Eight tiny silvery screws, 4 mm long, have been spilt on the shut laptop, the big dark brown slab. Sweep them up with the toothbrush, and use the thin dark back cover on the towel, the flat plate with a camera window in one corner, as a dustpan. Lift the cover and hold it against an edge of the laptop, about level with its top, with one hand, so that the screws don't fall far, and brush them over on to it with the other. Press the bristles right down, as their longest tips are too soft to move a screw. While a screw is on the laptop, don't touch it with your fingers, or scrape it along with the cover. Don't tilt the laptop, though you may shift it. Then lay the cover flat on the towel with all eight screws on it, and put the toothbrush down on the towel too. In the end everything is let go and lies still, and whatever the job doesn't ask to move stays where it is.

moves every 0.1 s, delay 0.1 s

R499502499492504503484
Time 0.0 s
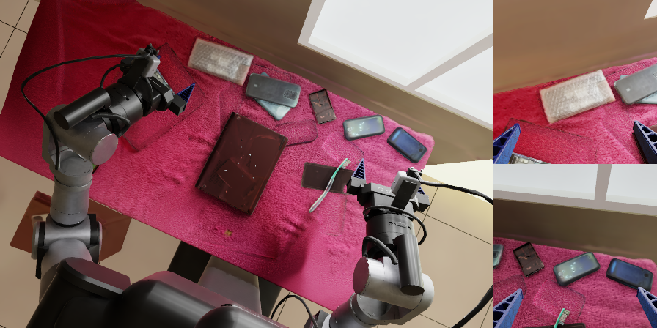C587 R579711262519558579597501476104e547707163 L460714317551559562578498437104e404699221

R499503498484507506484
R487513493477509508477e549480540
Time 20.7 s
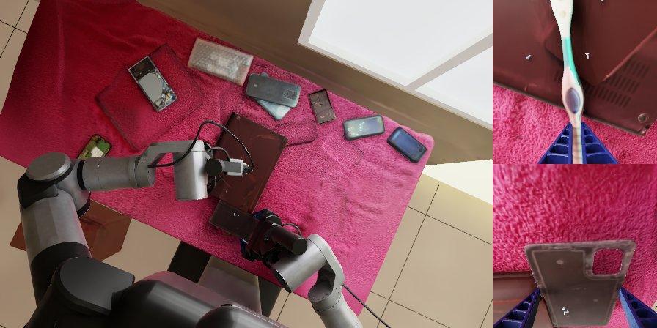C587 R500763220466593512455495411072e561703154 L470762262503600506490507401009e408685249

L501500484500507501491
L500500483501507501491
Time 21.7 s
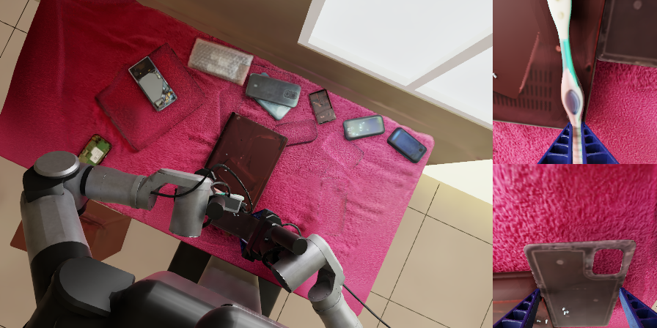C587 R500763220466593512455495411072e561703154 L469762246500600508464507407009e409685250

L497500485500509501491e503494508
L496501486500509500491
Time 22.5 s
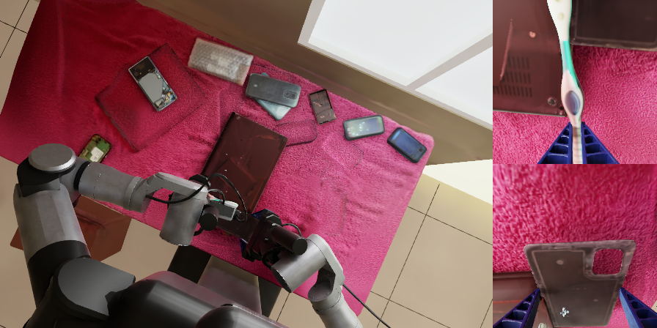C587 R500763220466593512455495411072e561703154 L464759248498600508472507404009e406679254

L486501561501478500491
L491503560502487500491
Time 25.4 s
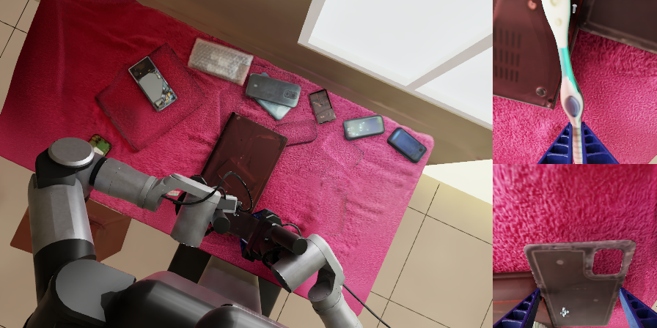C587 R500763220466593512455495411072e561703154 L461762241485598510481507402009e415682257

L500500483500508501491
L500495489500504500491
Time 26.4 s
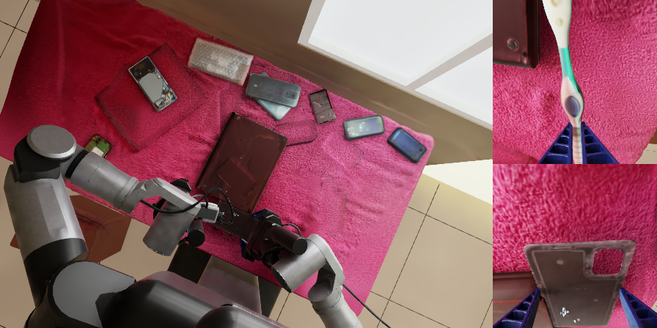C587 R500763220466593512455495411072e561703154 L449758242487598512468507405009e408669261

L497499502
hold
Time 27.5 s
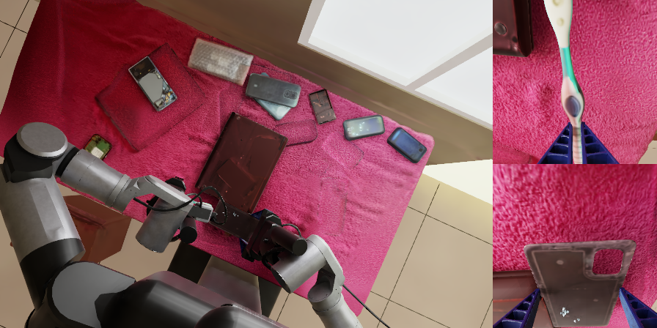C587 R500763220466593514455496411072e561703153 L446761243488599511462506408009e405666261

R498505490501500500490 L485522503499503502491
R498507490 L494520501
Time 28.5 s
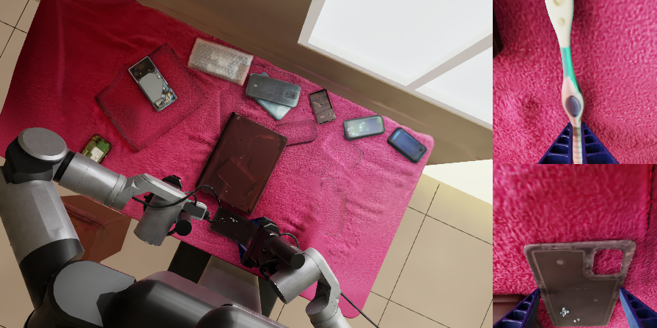C587 R499770215466592517455500411072e561702146 L442769244486598511460504409009e404668259

R500501498
R500501498
R500501498
R500501498
R500501498
R500501498
hold
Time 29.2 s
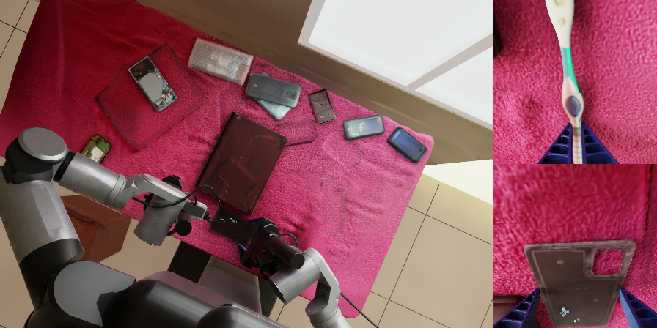C587 R499770215466592517455500411072e561702146 L442769244486598511460504409009e404668259

hold
hold
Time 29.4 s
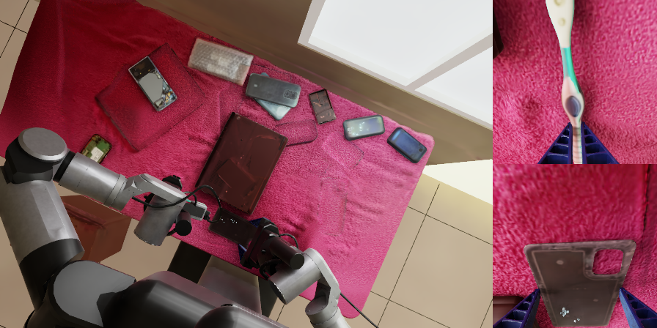C587 R499770215466592517455500411072e561702146 L442769244486598511460504409009e404668259

hold
R501500500500500500519 L500500500500500500522
R500500500500500500519 L500499500500500500522
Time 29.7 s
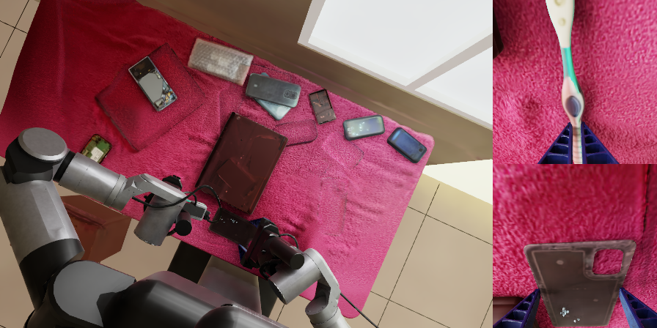C587 R499770215466592517455500411077e561702146 L442769244486598511460504409014e404669259

R500498500500500500513 L500498500500500500516
R500497501 L500497500
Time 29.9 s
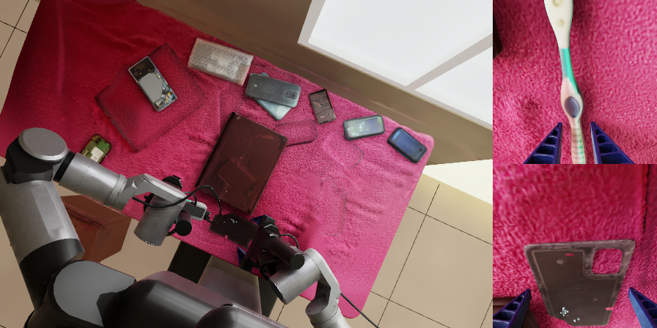C587 R499770214466593516455499411090e561702146 L442769244486598510460504409030e404668259

R501486500 L499488501
R503476500 L500480501
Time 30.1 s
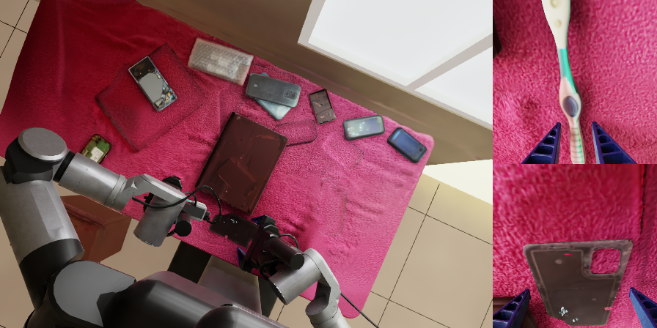C587 R499767213466593516455499410090e562702146 L442767244486598510459504409030e403667260

R508469500502501501510 L502474502501500499512
R512466498502501501510 L502470502501500499512
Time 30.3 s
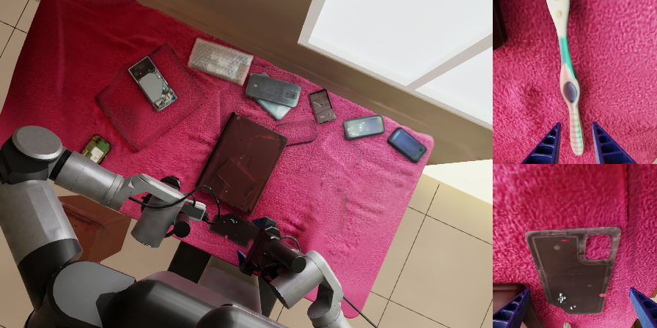C587 R501760213465592517455499411097e564701145 L442761244486598511459504409038e402664260

R510474498501500500508 L501477502500500499510
R506483501e500500498 L502485502500500499505
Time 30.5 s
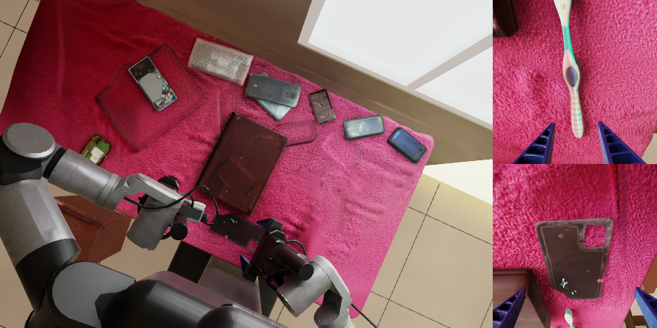C587 R503756212466592517455500410102e565700144 L442757244487599510459504409044e401661261

R503492502e497501498 L501492501
R500496501 L501497501
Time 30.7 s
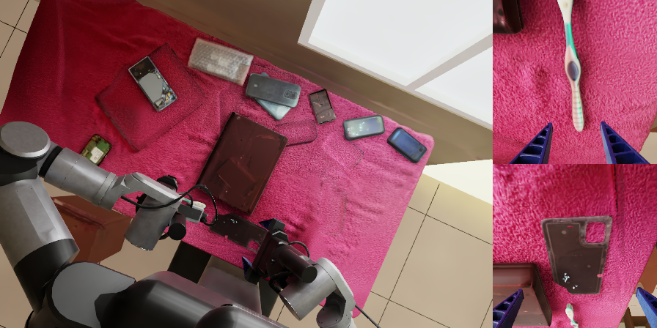C587 R503755212466592517455500411103e565700144 L442756244487599510459504409045e401661261

R499498501
R500498502
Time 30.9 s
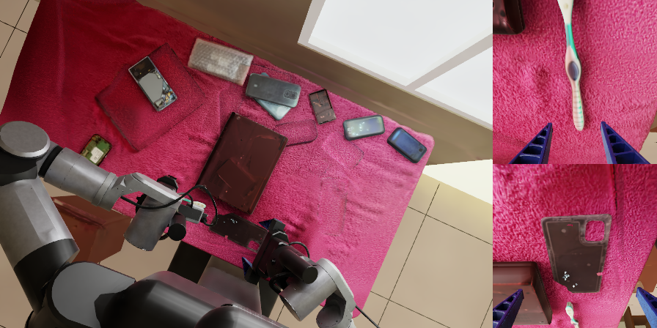C587 R503755212466592517455500411103e565700144 L442756244487599510459504409045e401661261

R500499502
R500499502
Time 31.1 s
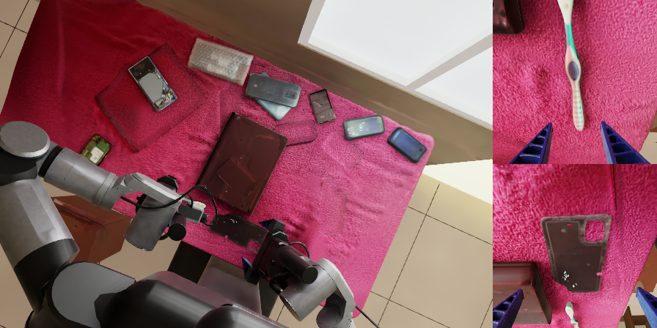C587 R503755212466592517455500411103e565700144 L442756244487599510459504409045e401661261

R500499501
hold
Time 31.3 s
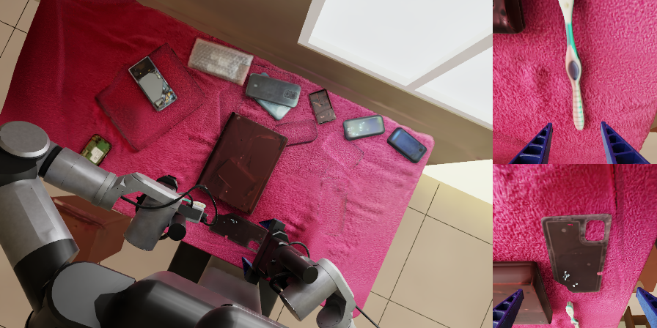C587 R503755212466592517455500411103e565700144 L442756244487599511459504409045e401661261

hold
hold
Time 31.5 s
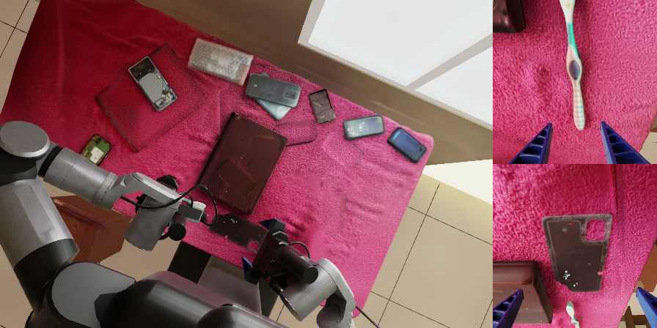C587 R503754212466592517455500411103e565700144 L442756244487599511460504409045e401661261

hold
hold
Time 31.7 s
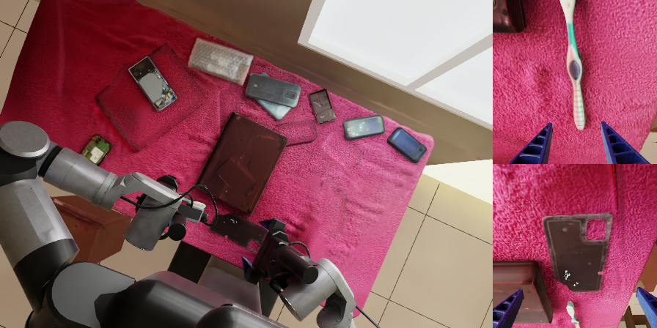C587 R503754212466592517455500411103e565700144 L442756244487599511460504409045e401661261

hold
hold
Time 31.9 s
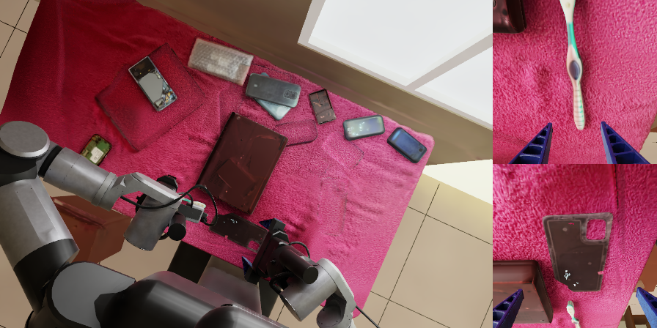C587 R503754212466592517455500411103e565700144 L442756244487599511460504409045e401661261

hold
hold
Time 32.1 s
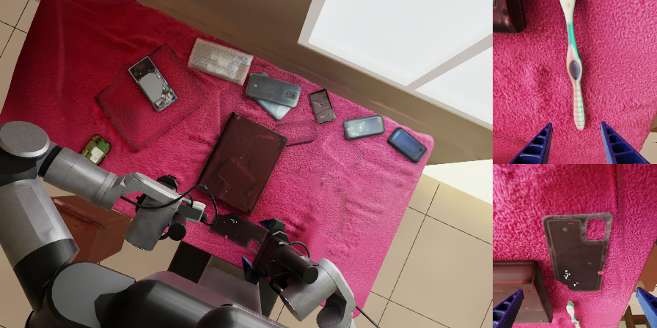C587 R503754212466592517455500411103e565700144 L442756244487599511460504409045e401661261

done
